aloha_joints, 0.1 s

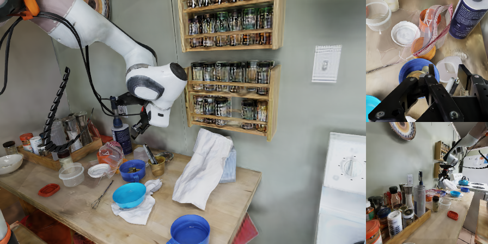R joints -3 11 -10 -124 50 115 42, 538 32 185, 5 68 -73, 100 3 9, 40. Camera -64 -601 547, 77 53 -36, 54 -84 -8
[-0.058, 0.184, -0.176, -2.158, 0.876, 2.003, 0.738, 0.46]

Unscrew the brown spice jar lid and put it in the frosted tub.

[0.098, 0.013, -0.080, -2.351, 0.729, 2.230, 0.875, 0.45]
